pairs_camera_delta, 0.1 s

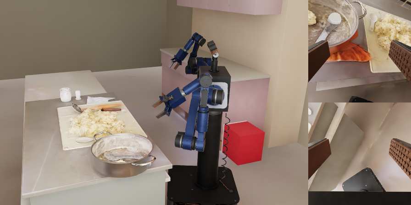R 152 -292 2679, -56 77 30, 58 10 81, 75. L 6 52 1717, -79 55 26, -22 -66 72, 75. Base. Camera 863, 0 -94 -34

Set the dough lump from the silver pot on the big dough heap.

R: position x=+0 y=+0 z=+0 rotation rx=+0.0 ry=-0.1 rz=+0.0 | L: position x=+0 y=+0 z=+0 | base forward=+9 left=-4 turn_left=-0.9
